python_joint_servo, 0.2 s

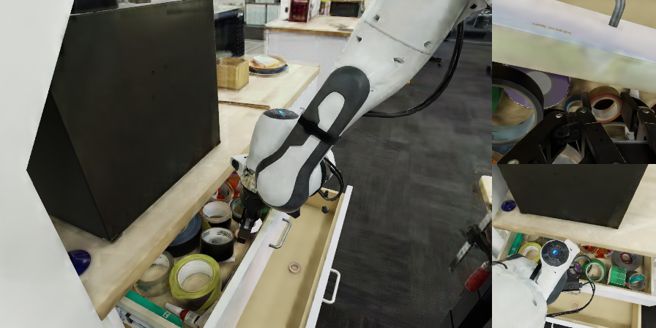R joints -1 59 4 -99 15 170 -28, 664 31 -101, 19 12 -97, -24 97 7, 35. Camera 446 483 467, 35 -75 -57, -91 -42 0
arm.servo_j([-0.019, 1.032, 0.070, -1.726, 0.266, 2.963, -0.484])
arm.gripper.move(0.035)

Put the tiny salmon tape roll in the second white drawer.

arm.servo_j([0.006, 0.899, 0.043, -1.831, 0.280, 2.929, -0.431])
arm.gripper.move(0.000)
